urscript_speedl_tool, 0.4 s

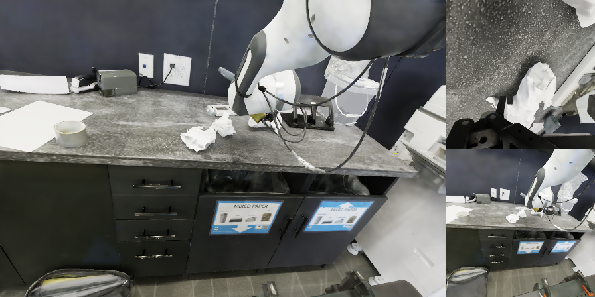R 199 318 796, 15 77 62, -69 -36 62, 88. Camera 432, 10 54 84, 98 -18 0

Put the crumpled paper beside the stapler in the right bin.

speedl(in_tool([0.001, 0.002, 0.000, 0.00, 0.00, 0.00]), a=5)
rq_move(0)
